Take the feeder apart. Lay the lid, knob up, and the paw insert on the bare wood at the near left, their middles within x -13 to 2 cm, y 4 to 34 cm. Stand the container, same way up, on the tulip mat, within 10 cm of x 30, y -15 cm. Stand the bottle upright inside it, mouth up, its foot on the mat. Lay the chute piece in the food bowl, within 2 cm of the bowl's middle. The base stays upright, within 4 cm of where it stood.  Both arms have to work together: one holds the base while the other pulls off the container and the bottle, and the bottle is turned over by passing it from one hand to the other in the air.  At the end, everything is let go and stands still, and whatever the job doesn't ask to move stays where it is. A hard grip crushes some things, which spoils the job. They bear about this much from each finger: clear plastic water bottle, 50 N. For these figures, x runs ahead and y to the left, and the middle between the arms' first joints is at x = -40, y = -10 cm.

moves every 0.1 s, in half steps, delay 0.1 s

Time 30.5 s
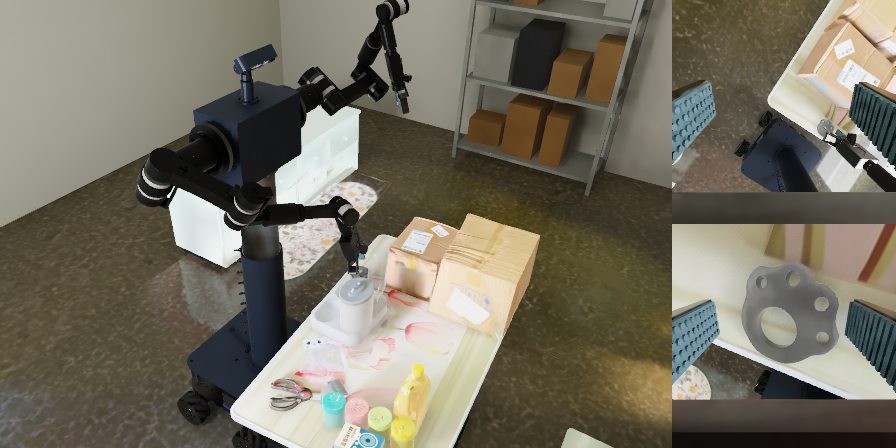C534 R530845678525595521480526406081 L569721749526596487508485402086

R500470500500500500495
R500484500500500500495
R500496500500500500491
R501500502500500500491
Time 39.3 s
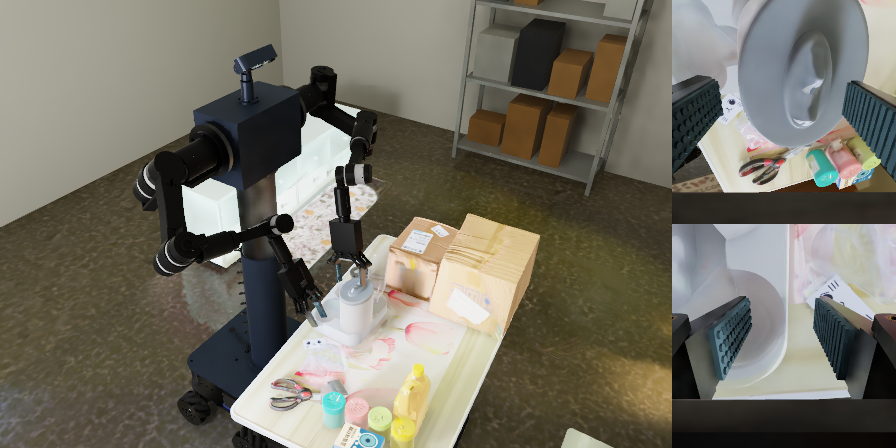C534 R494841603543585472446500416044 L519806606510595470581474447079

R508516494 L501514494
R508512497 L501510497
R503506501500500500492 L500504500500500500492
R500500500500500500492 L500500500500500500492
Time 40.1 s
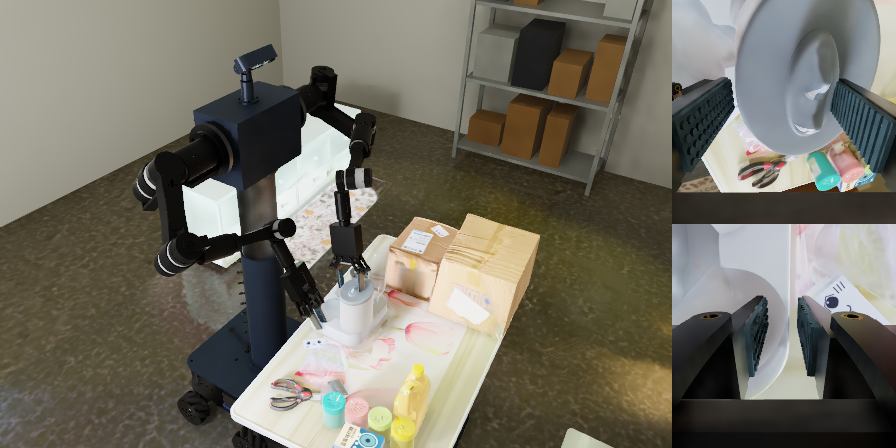C534 R495843603544585472446500416018 L519808606510595470581474447066

R500500500500500500490 L500500500500500500492
R500500500500500500491 L500500500500500500492
R500500500500500500495 L500500500500500500492
R500500500500500500495
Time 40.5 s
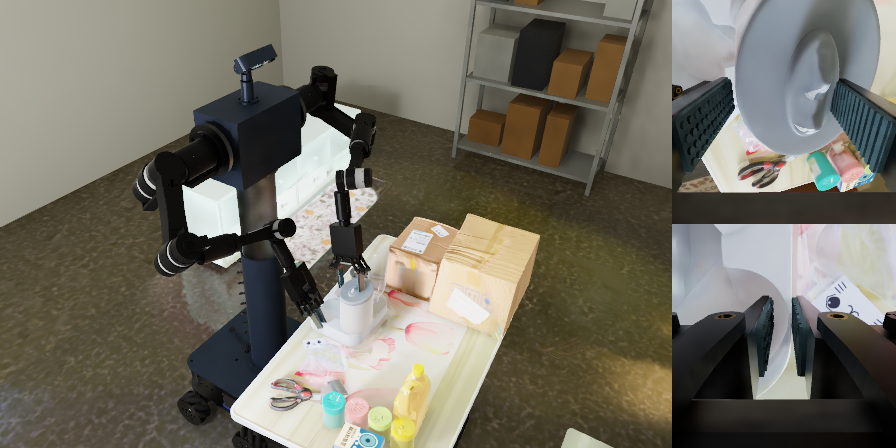C534 R495843603544585472446500416012 L519808605510595470581474447066

R500500500500500500495 L500496500504500507490
L500492500508500512490
L499490498509500513490
L499488498509500513490
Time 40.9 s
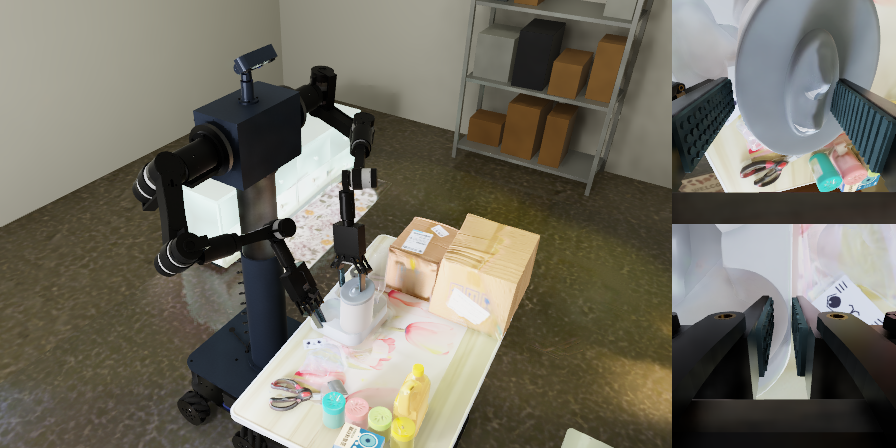C534 R495843603544585472446500416012 L520807605505596473582481446066

L497488499506500508490
L496490501
L497492502
L498492501
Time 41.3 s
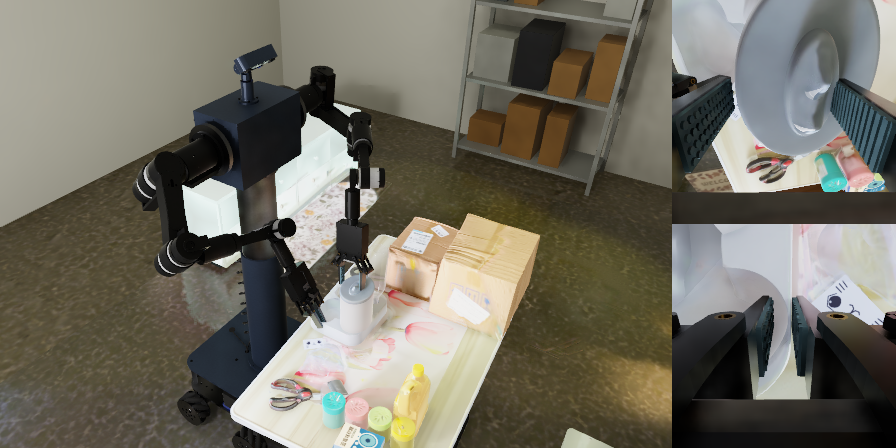C534 R495843603544585472446500416012 L519805605500597477583487445066

L498492501
L498494501
L500494500
L500494500
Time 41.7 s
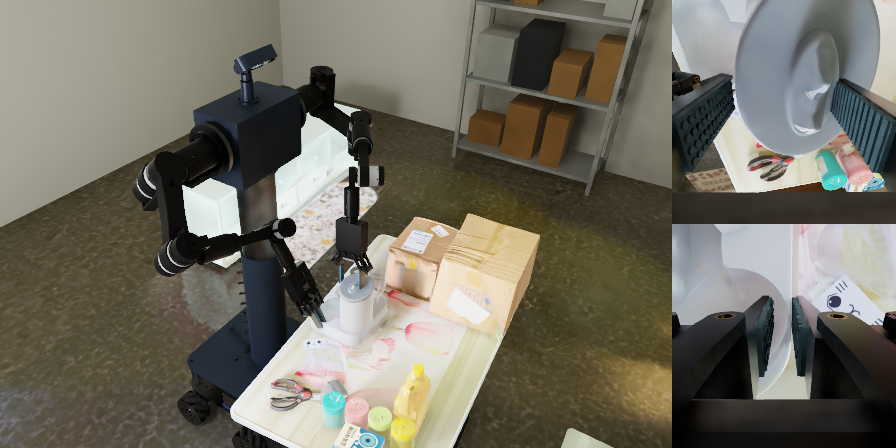C534 R495843603544585472446500416012 L519804606500597477582487445066

L498494501
L498496501
L498496501
L501496502
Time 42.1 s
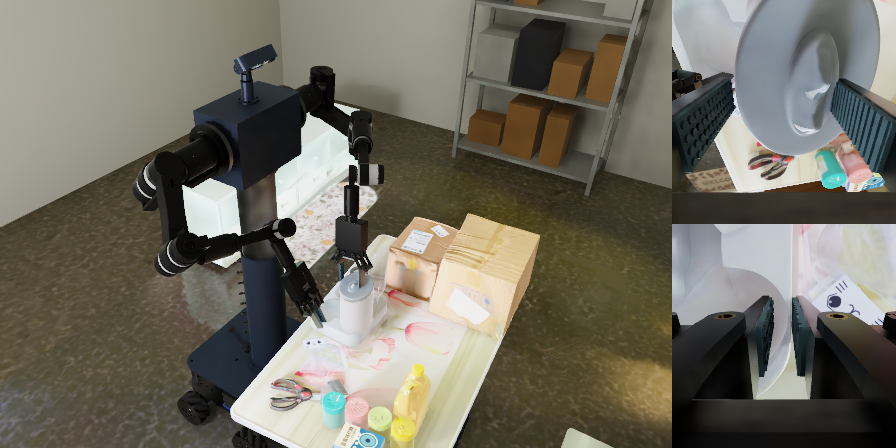C534 R495843603544585472446500416012 L519803606500597477582487445066

L500496500
L498496501
L498494501
L500494500
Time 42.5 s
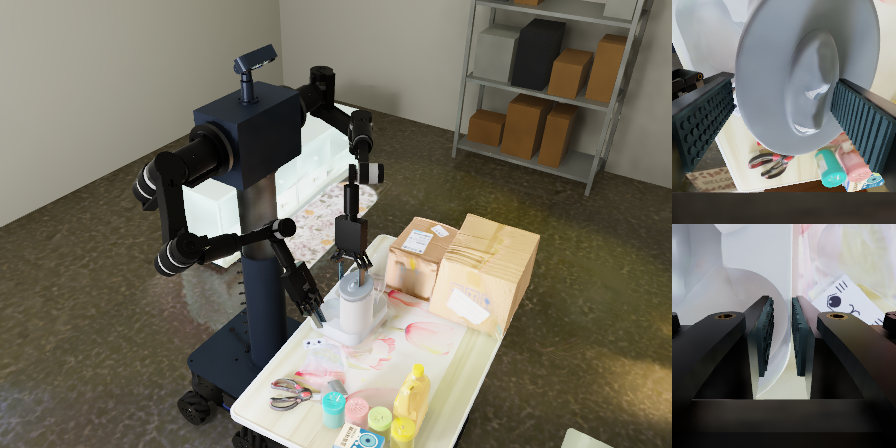C534 R495843603544585472446500416012 L518802606500597477582487445066

L500496500
L498496501
hold
hold
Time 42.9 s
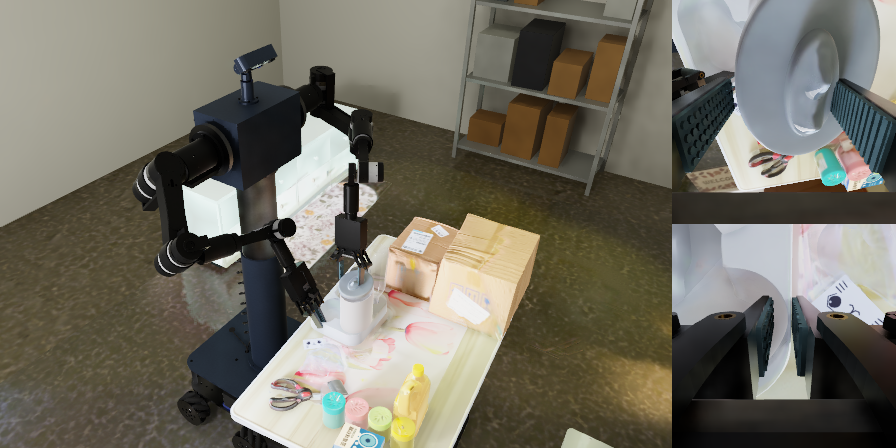C534 R495843603544585472446500416012 L518801606500597477582487445066

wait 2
L499500503
L496500508
L490500517501502497490
L486500526501504497490
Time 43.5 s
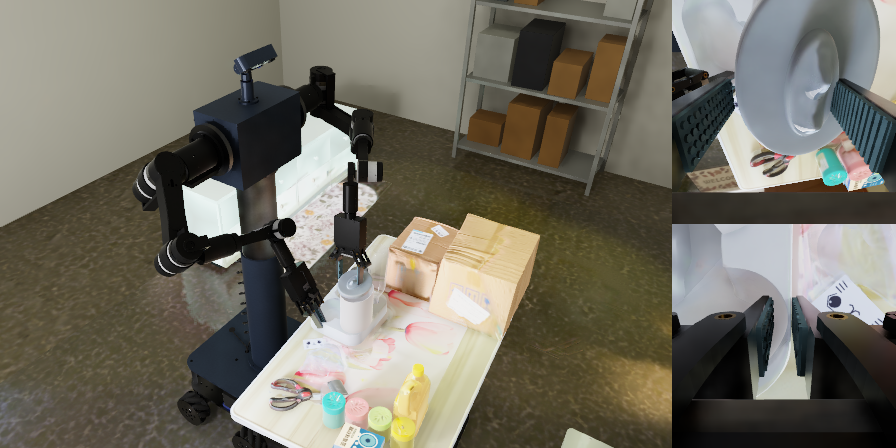C534 R495843603544585472446500416012 L517801607500597477582487445066

L483498536501506497490
L480498545501506497490
L475498553498506497490
L473498560498506497490
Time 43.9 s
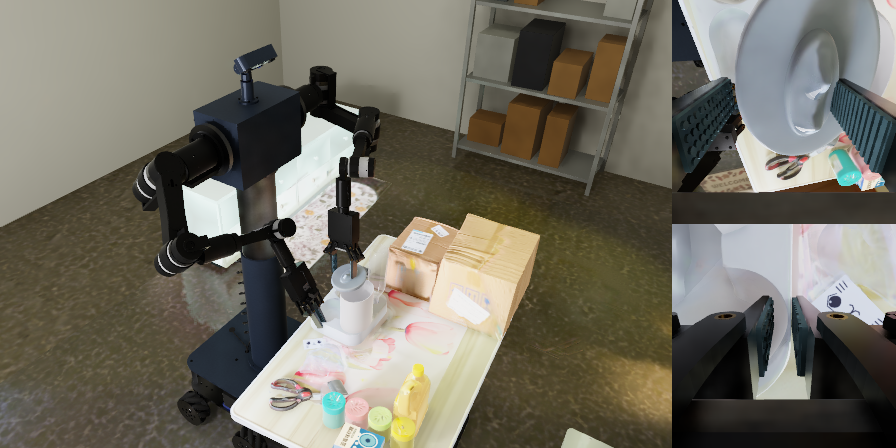C534 R495843603544585472446500416012 L512801616501597477580485442066

L471496568498506497490
L469496572498506497490
L468498575499508496490
L468496577498508497490
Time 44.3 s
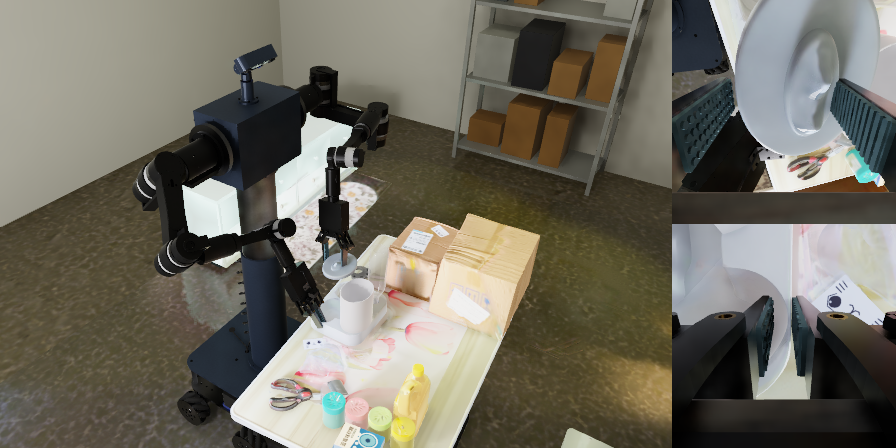C534 R495843603544585472446500416012 L505800630503597476577482438066

L468496575498506497490
L471498571498506497490
L473498564
L480496552497504499490
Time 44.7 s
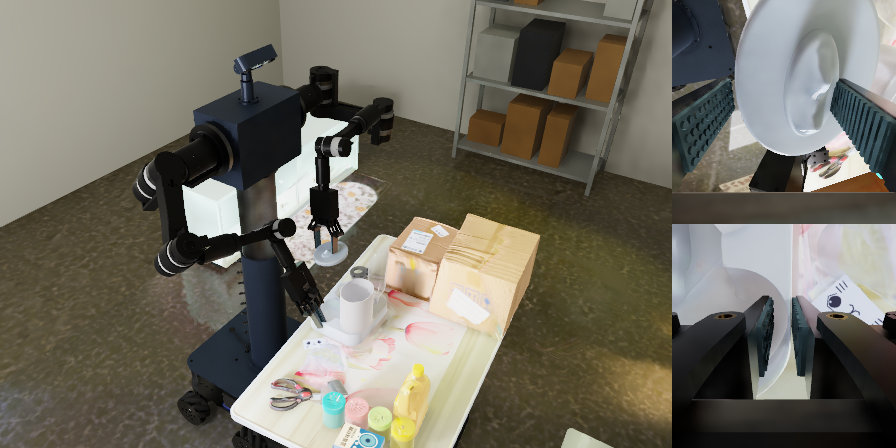C534 R495843603544585472446500416012 L498799646504596474573480435066

L485498539
L491500523
L497500509
hold
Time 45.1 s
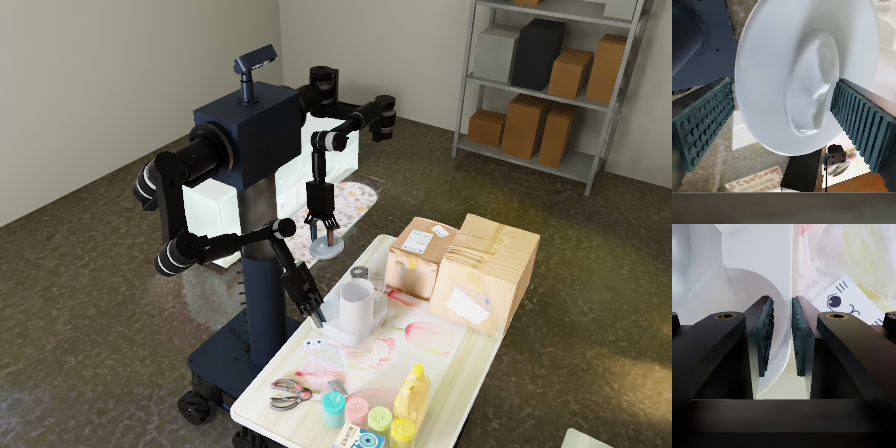C534 R495843603544585472446500416012 L495799653503596473572479434066

hold
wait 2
L503502501
L512508499499502503490
L524518500497504507490
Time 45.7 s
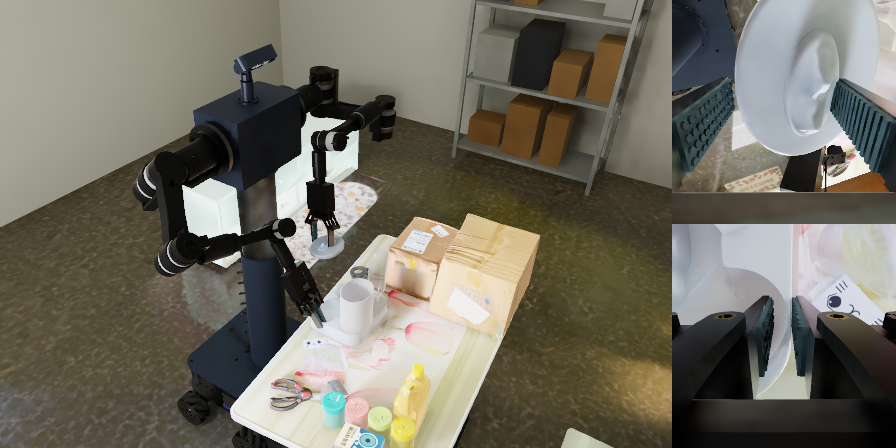C534 R495843603544585472446500416012 L496799653503596473572479434066

L538530503497504509490
L552540508495504511490
L563550518493504512490
L575560532494504509490
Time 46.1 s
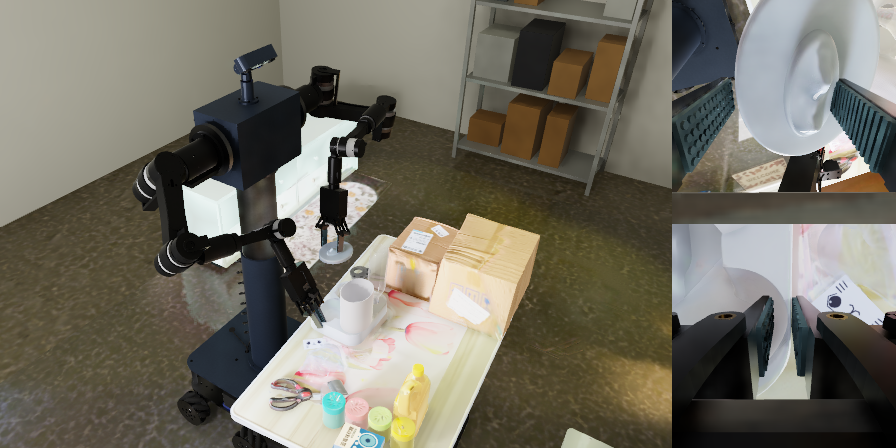C534 R495843603544585472446500416012 L505806654495595469570481431066

L583570548495504506490
L587578564495502503490
L589584582494502499490
L586586599497502495490
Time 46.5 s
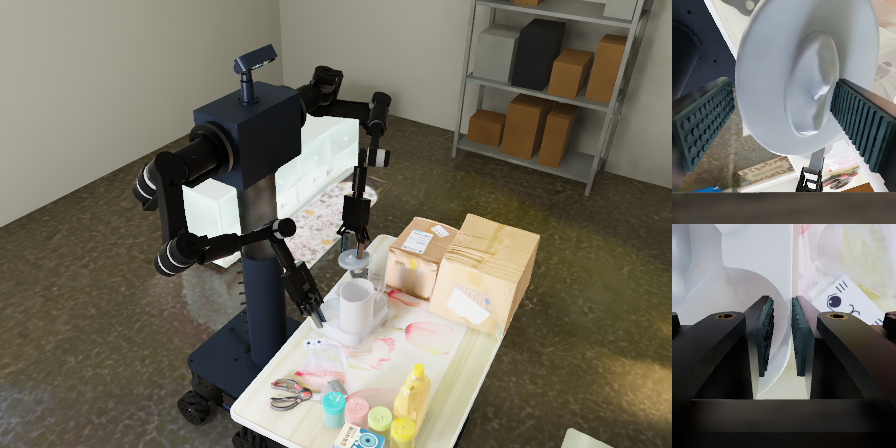C534 R495843603544585472446500416012 L523822665491593465567480429066

L581582612500502493490
L574576619503504491490
L564568619505504489490
L552556612505504489490
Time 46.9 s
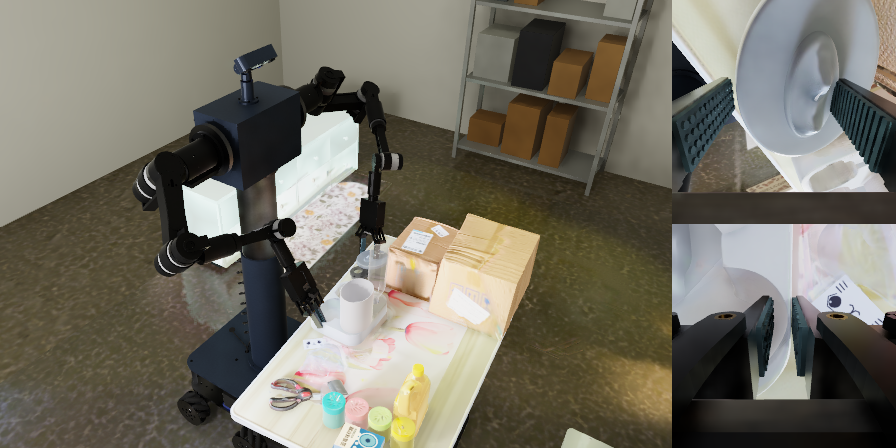C534 R495843603544585472446500416012 L539839689495594465562476426066

L540544598506502491490
L529530575505502494490
L516516545
L504506517
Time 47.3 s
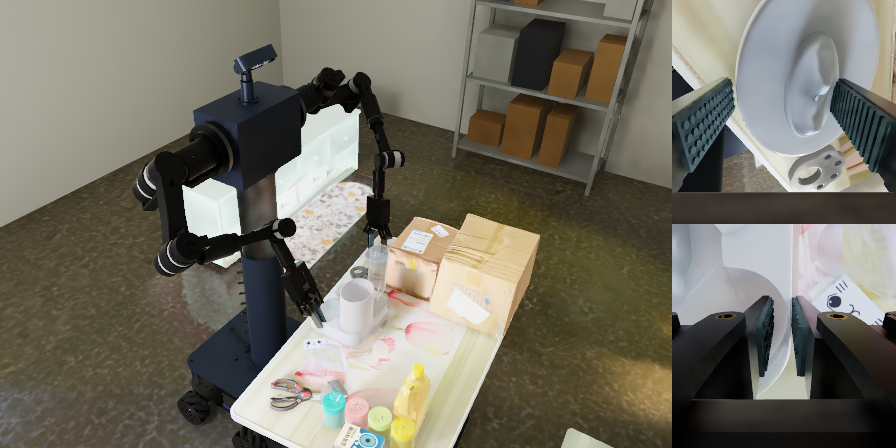C534 R495843603544585472446500416012 L547847707500595469559475423066

hold
hold
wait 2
L508504504
L517510510
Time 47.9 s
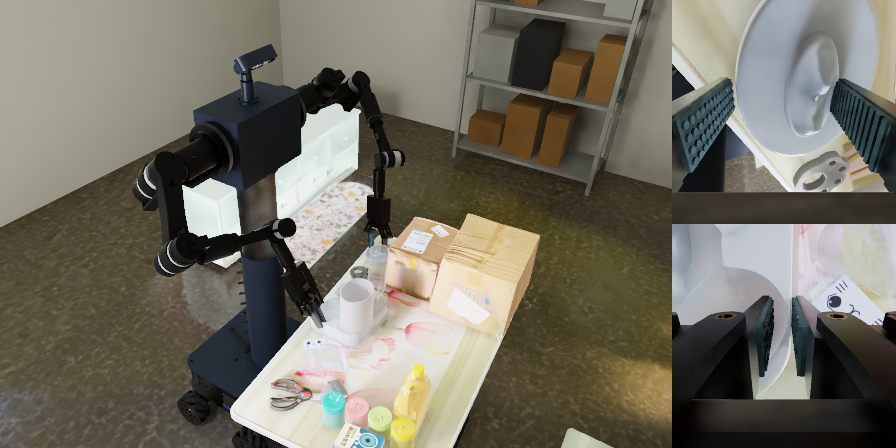C534 R495843603544585472446500416012 L547848709500595469559475423066

R500500500500500500524 L510508508502500499515
R500500500500500500524 L501502502502500499515
R500500500500500500519 L500500500500500500512
L500500500500500500505
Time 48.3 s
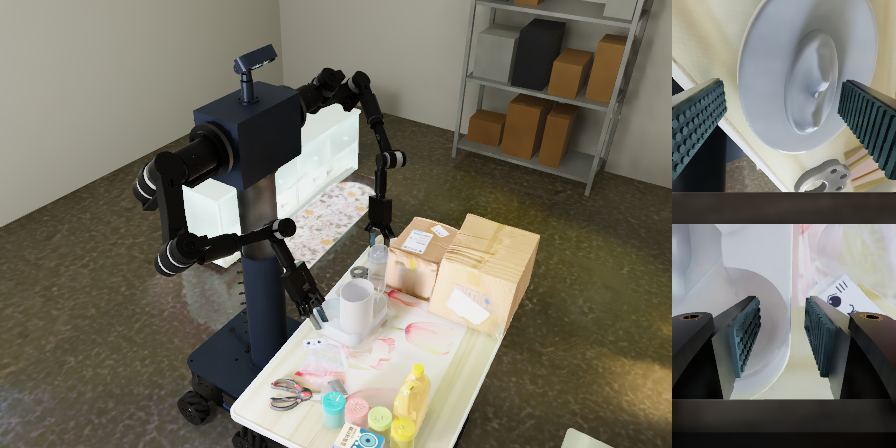C534 R495843603544585472446500416033 L549849710500595470558475423076

hold
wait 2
R500488500500500500508 L500492500
R500476500500500500508 L500482500
R502472499499500498506 L500478500
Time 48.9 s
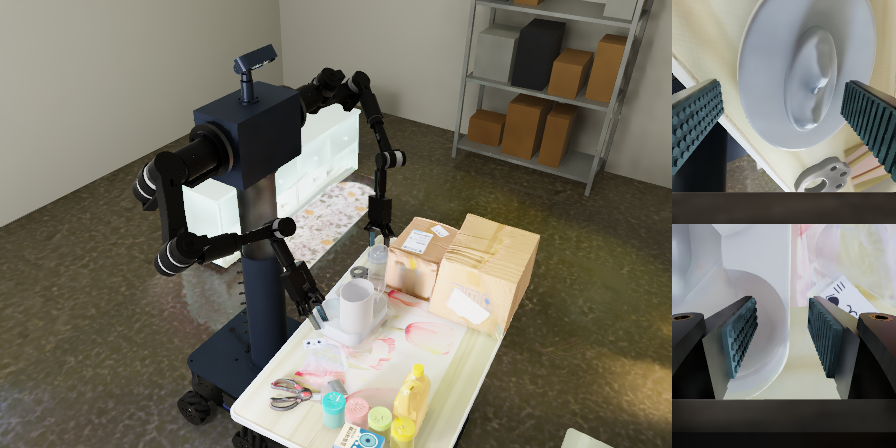C534 R495842603543586472446500416038 L549848710500595470558475423078

R502472499 L500480500
R496476493 L500480500500500500492
R490478490 L501480502500500500492
R489478488 L502482499500500500484
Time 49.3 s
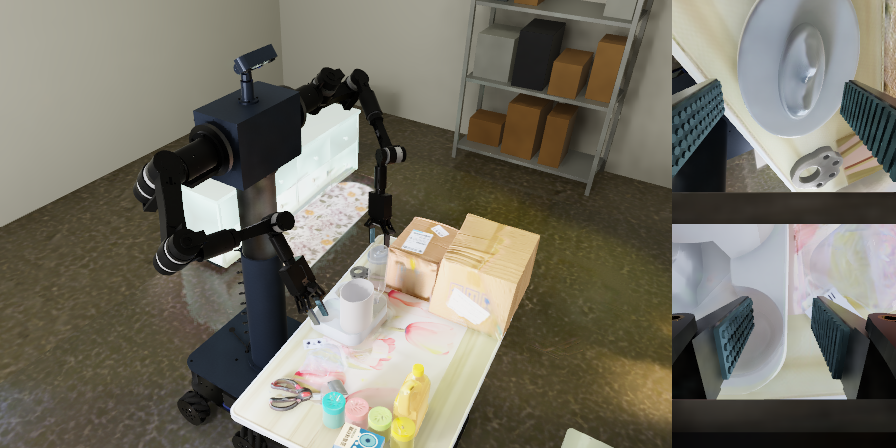C534 R495836602544585471446500416041 L549843710500595470558475423073

R494488492 L498486494500500500484
R499496496 L496488491500500500484
L497488488500500500488
L498490489500500500495
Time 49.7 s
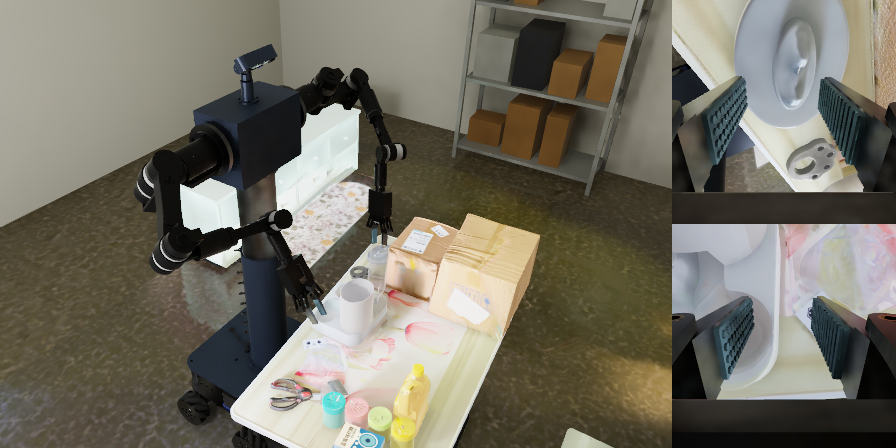C534 R494834601544585471446500416041 L548840709500595470559475423049

L496492491
L497492492
L497494492
L497494492
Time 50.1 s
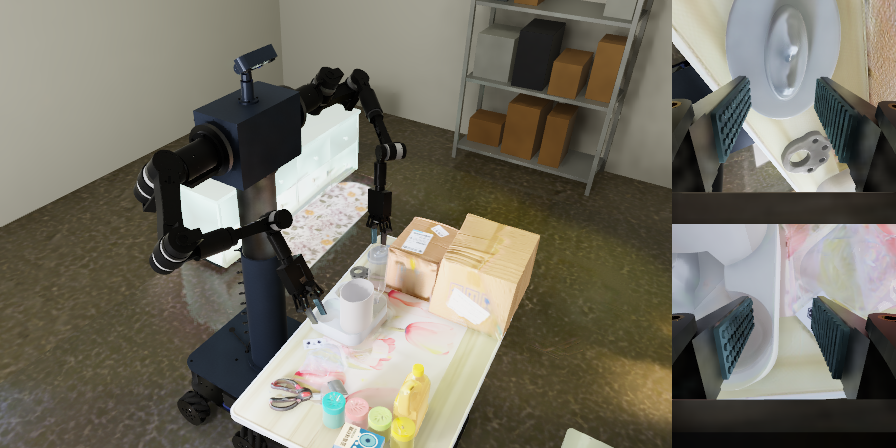C534 R494834601544585471446500416041 L548839707500595470559476423045

L498494494
L498494494
L498496494
L499496496
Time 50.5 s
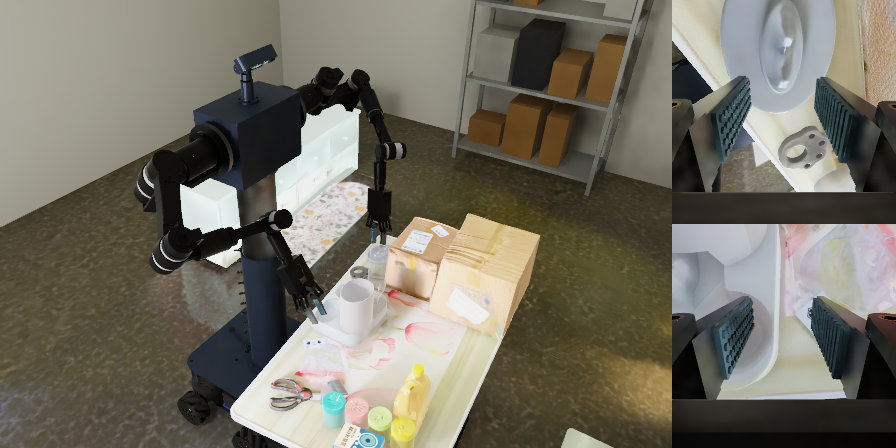C534 R493834601544585471446500416041 L547837705500595470559476423045

L499496496
L498496497
L498496497
L499498496
